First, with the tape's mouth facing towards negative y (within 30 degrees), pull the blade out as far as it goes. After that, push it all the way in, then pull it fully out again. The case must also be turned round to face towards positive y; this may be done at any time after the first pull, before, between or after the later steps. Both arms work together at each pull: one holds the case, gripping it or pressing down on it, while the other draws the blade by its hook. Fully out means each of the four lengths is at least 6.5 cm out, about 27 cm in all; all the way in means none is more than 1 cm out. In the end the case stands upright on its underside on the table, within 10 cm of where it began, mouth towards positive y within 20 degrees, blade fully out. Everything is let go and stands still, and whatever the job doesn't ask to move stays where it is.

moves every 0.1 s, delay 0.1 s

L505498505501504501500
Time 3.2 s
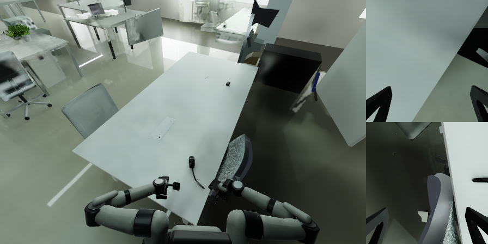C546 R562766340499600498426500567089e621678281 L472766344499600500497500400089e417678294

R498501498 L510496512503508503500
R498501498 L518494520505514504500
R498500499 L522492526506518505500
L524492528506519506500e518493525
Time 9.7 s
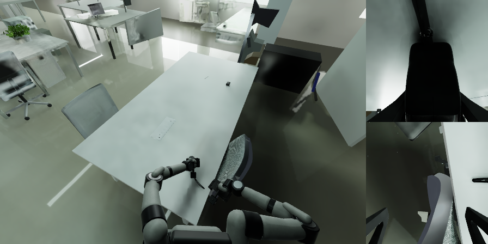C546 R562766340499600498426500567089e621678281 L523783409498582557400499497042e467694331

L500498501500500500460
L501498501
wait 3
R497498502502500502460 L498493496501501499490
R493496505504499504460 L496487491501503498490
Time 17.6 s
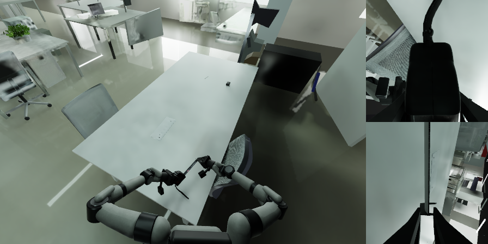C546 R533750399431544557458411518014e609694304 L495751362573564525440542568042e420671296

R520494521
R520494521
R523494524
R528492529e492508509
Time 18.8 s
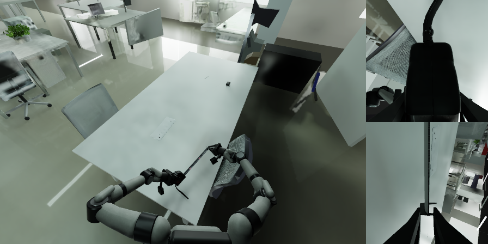C546 R552745418431544557458411518014e602697313 L495751362573564525440542568042e420671296

R506497506
R506497505
R506497505
R507497505
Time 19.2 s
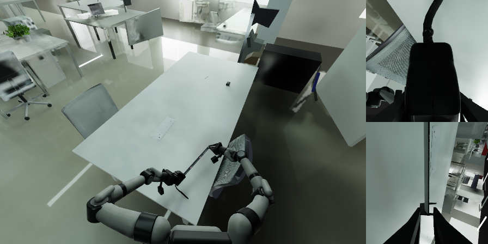C546 R553745419430544556458411518014e600698315 L495751362573564525440542568042e420671296

R508497506
R508496505
R508496505
R508496504
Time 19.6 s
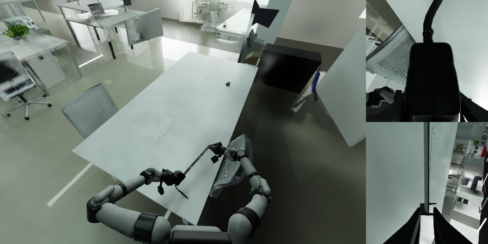C546 R553745420430544556459411518014e599698316 L495751362573564526439542568042e420671296

R508496504
R508496504
R508496504
R508497504
R508498504
R507498503
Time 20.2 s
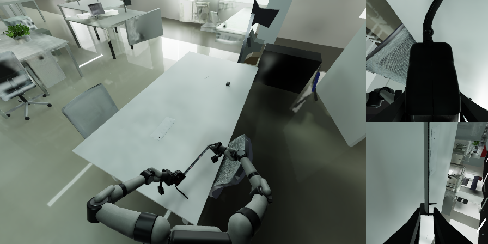C546 R553745420430544556458411518014e599698315 L495751362573564526439542568042e420671296

R507499503
R507499503
R507499503
R507499503
R507499503
R507499503
R507499503
R507499503
R507499503
R499501494
R490503484
R482506475
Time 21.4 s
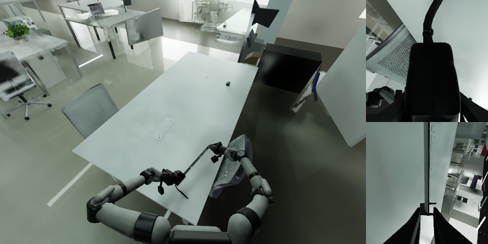C546 R554744419432544559458411518014e602697313 L495751362573563525440542568042e420671296

R471509468
R466510466499497502490 L498501501
R466509465499497502490
R466509465499497502490
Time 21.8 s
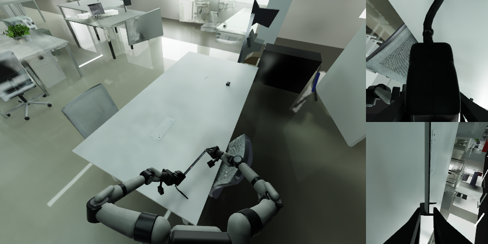C546 R545746410433544560457411517014e607695307 L495751362573563525440542568042e420671296

R467508465499497502490
R467508465498497502490
R466508464498497502490
R465508464498497502490
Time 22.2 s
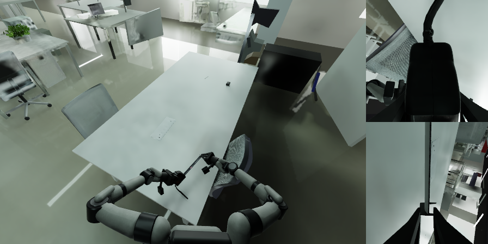C546 R536749400433544560457411517014e610694303 L495751362573563525440542568042e420671296

R464508464499497502490
R464508463499497502490
R464508463498496502490
R465507463498496501490e501512495
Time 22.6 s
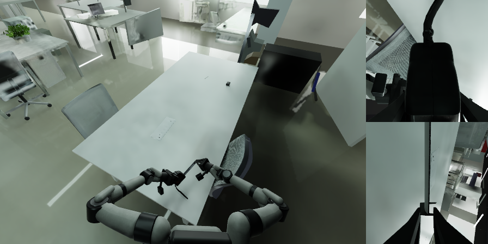C546 R525752390433543561458411517014e611696301 L495751362573564525440542568042e420671296

R465507462498497501490e500514495
R465507462498497502490
R475505473498497502490
R478504477499497502490
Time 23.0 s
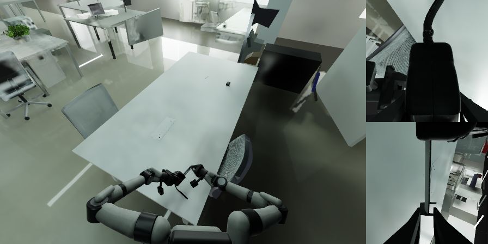C546 R517754381434544561457411517014e611699300 L495752361573564525440542568042e420671296

R477504476499497502490
R474504473498496502490
R477504475497496502490
R480503478497496502490
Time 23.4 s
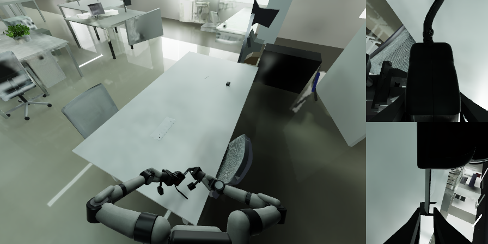C546 R514755378434543562457411516014e610700300 L495752361573564525439542568042e420671295

R481503480497496502490
R481503480497496503490
R481503480497497503490
R482502480497497502490
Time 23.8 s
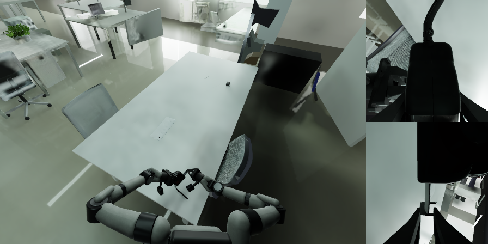C546 R512755376434543562457411516014e610701300 L495752362572564525439542567042e420671295

R482503480497496502490
R483502481497496502490
R484502483498496502490
R485502483498496502490
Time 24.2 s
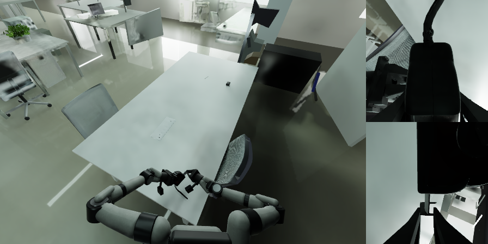C546 R510756375434543561457411517014e610702300 L495752362572564525439542567042e420671295

R487502485498497502490
R487501485497497502490
R487502485497496502490
R488502485497496502490
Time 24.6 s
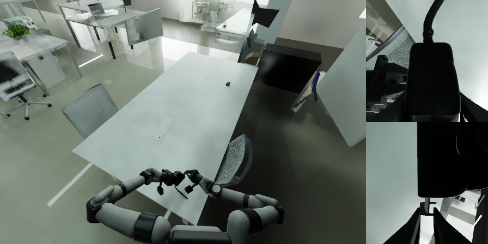C546 R510756374434543561457411516014e609702300 L495752362572564525439542567042e420671295

R489501487498497502490
R492501490498498502490
R496500495
R499499499
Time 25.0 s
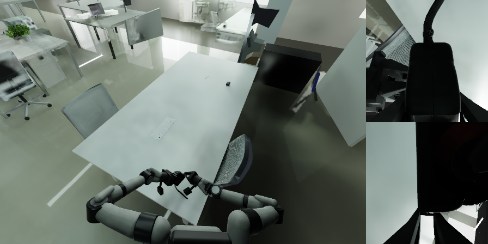C546 R507756371432543559458411517014e609703300 L495752362572564525439542568042e420671295

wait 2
R508497509
R516495518
R525493529
R532493535
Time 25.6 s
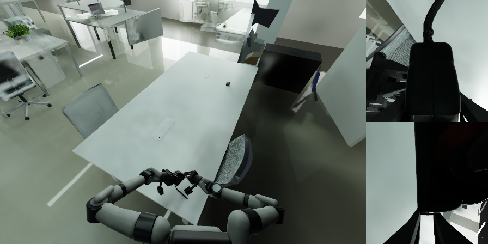C546 R508755372428544555459410518014e610702300 L495751362573564526440542568042e420671295

R537493540503504498490 L499502499
R536493539503504498490 L499502499
R537493540502504498490 L499502499
R538493540502504498490 L499502499
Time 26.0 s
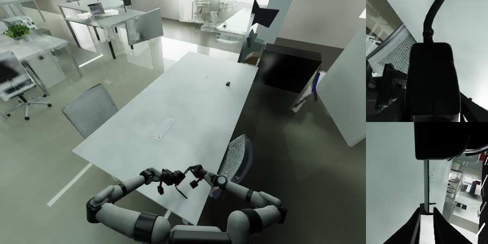C546 R518753383428543554459410518014e611699301 L495751362573564526440542568042e420671295

R538493540502504498490 L500502499
R537493539502504498490 L500502498
R536493539502504499490 L499502499
R536493538502504499490 L499502499
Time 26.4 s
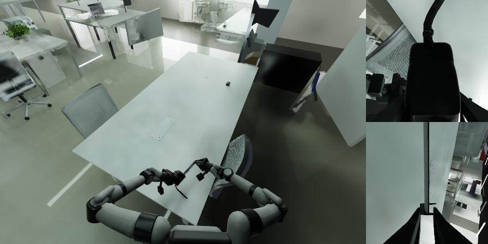C546 R529751394428544554459411518014e610697303 L495751362573564525440542568042e420671296

R536492539502504498490
R535491538502504498490
R536491538502505499490
R536491538502505499490
